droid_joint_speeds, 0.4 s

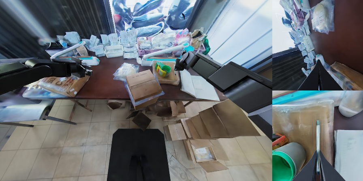R joints -51 32 58 -57 -73 -24 58, 704 -300 108, 32 10 -94, -15 -98 -16, 6. L joints 57 -66 -77 96 -11 -23 -7, 608 327 223, 70 -31 -64, -58 27 -77, 0. Torso joints 44. Base. Camera 219 23 596, 50 1 -87, 1 -100 0

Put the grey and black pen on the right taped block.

[-0.03, -0.13, 0.04, 0.19, 0.04, 0.03, -0.06, 1.00, 0.00, 0.00, 0.00, 0.00, 0.00, 0.00, 0.00, 1.00, 0.000, 0.000, 0.000, 0.000]
